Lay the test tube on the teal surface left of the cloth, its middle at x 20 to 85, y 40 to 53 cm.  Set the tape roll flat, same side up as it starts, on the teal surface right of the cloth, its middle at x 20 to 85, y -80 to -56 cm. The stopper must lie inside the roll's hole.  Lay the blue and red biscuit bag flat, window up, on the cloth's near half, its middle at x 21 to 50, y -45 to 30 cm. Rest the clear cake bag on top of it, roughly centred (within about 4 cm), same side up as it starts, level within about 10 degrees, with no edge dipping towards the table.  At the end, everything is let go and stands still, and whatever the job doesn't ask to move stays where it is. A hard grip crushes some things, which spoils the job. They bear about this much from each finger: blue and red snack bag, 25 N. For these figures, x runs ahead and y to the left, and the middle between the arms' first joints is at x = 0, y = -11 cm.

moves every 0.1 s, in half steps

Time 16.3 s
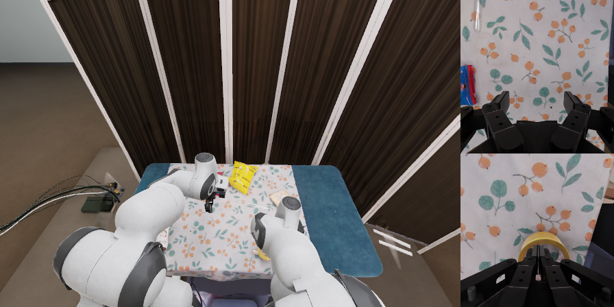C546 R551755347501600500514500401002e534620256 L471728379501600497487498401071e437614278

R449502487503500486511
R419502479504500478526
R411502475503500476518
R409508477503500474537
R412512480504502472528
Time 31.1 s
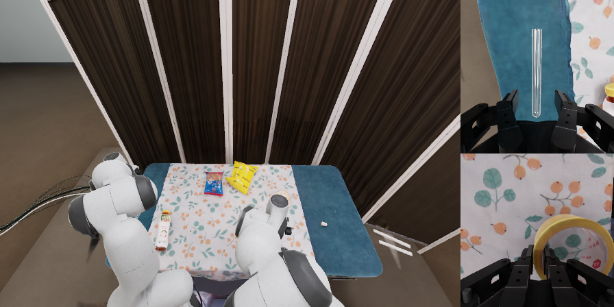C546 R543761354500600499487499401011e517625267 L358752408500600500598500480048e415628323

hold
hold
hold
hold
hold
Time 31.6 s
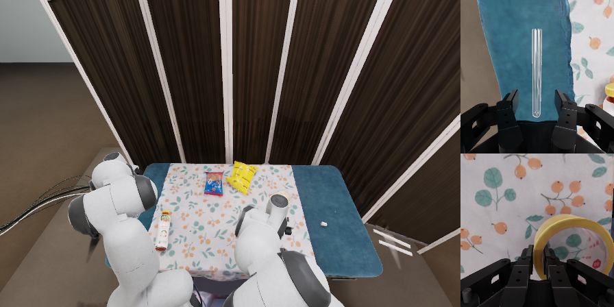C546 R543761354500600500487500401011e517625267 L358752408500600500598500480048e415628323

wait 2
Re523486507
Re548472516
Re570462525
R502502498e574464526
Re573470521
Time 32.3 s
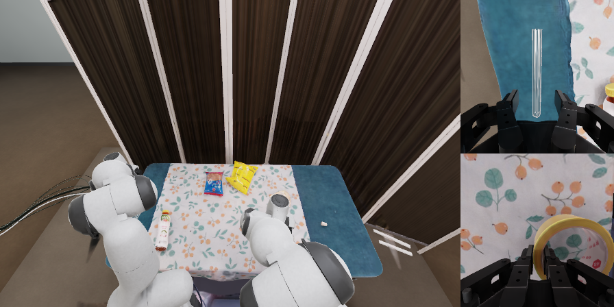C546 R543761354500600500487500401011e527620270 L358752408500600500598500480048e415628323

Re581470525
R498506498e590470531
R502508498e591474533
R500506498e592480531
R499506496
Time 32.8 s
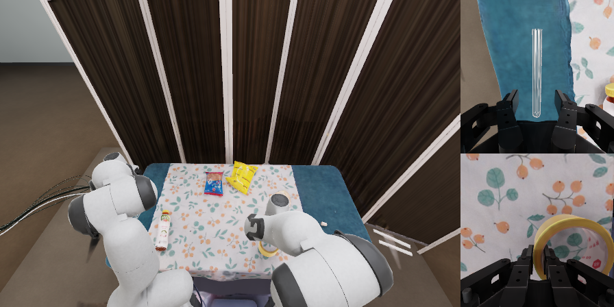C546 R543760354500600500487500401011e542615274 L358752408500600500598500480048e415628323

R499508494
R503508496
R500506498
R502504498
hold
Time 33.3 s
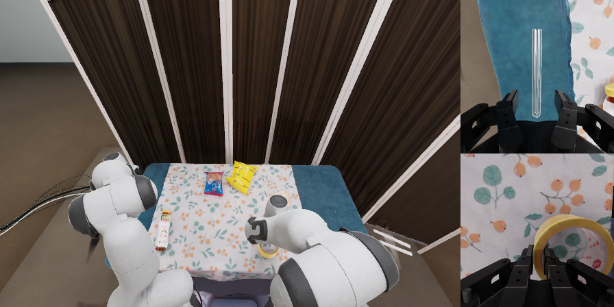C546 R542761354500600500488500401011e545614276 L358752408500600500598500480048e415628323

R506500501
hold
hold
hold
hold
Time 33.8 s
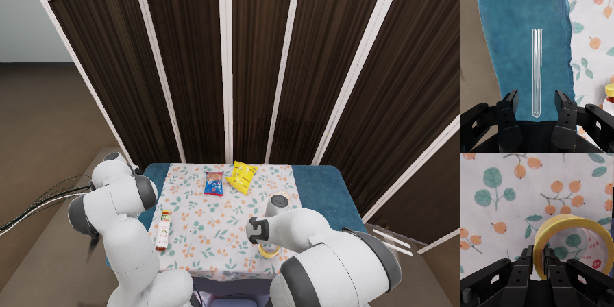C546 R543761354500600500487500401011e546614275 L358752408500600500598500480048e415628323

hold
hold
R509476504 L521498515500518500500
R519450508 L543498529502534500500
R560448525 L577498551504554503500
R594466538 L588500559505568505500
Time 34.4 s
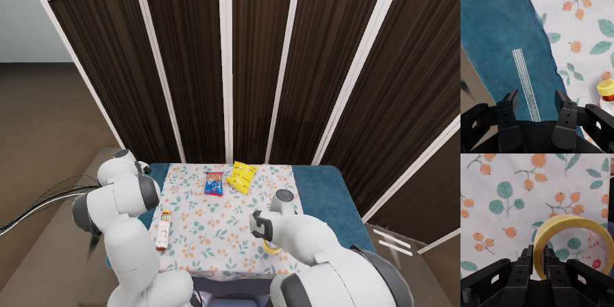C546 R547754356501600501487501401011e545615267 L367751414499600501590502456048e417628324

R628492551 L601500564507576504500
R631496556 L601500564507578504500
R625496557 L597500565505578503500
R625498555 L598500569505578505500
R627498557 L599498572505578503500
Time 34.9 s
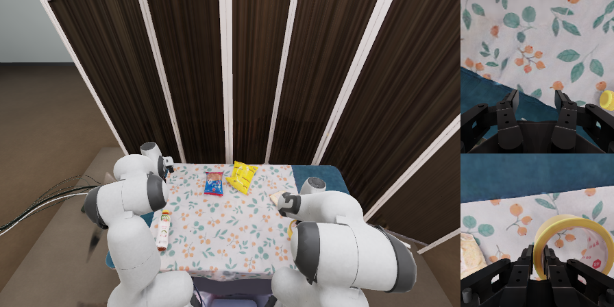C546 R584753371500600500486500401011e556614286 L397751433498600509530509405048e422630328

R627498557 L600500570505576503500
R625500555 L598498567505578505500
R624502554500498500490 L598498569506578509500
R618510551 L600498570506576511500
R610516549 L600500570505576513500
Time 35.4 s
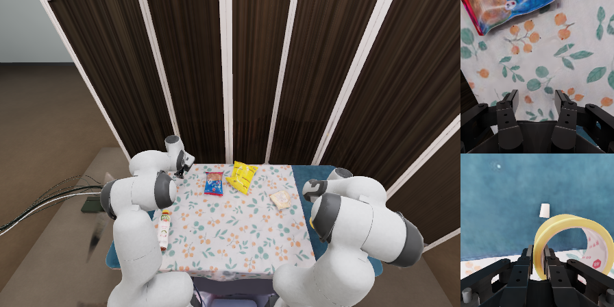C546 R617754384501600501487501401011e573619302 L424751451498599515457513411048e426636336

R584536538 L599500572505576513500
R563550531 L598498571505576513500
R527560516 L592498566505578515500
R509556508 L587502563505578515500
R498540502 L578506555505576513500
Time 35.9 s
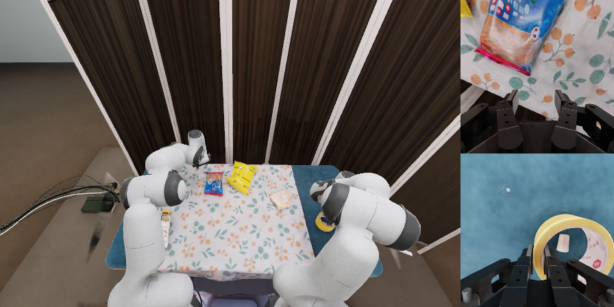C546 R627768389500600500487500401011e584627314 L449751468498598522407506464048e431647346

R500526502 L567508551503576513500
R502510502 L560514545502554509500
L560518545501532504500
R500496502 L546528534502514502500
R500496502 L528534522
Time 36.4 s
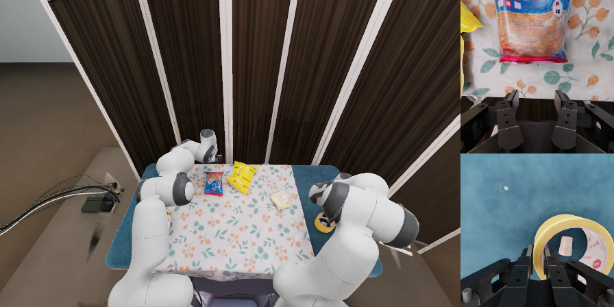C546 R627771389500600500487500401011e585629315 L464757477500597524400500499048e434659354

R500496500 L506520509
R500496500 L499502506
L500492502
L500494500
hold
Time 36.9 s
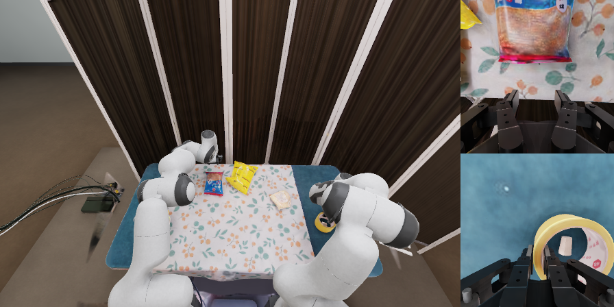C546 R627770389500600500487500401011e585628315 L464759478500597524400500499048e435662355

hold
hold
R500500500500500500536 L502526502500502500500
R500498500500500500536 L503552505
R500498500500500500534 L503574507
R500500500500500500526 L502570509502502500500
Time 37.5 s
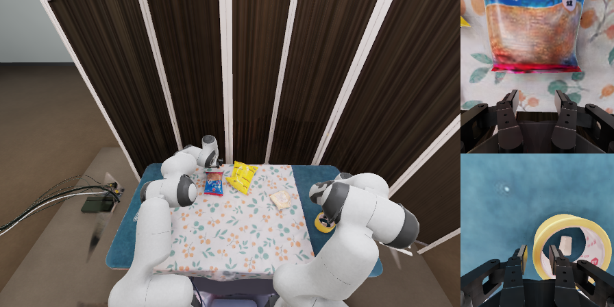C546 R627770389501600500487500401029e585628315 L465768479500597524400500500048e436666357

R494470501502500500518 L501544504
R491438502502500500509 L502530502
R454422505502516502500 L500518490
R421436506501532506500 L498516479
R385470515504558509487 L499508463
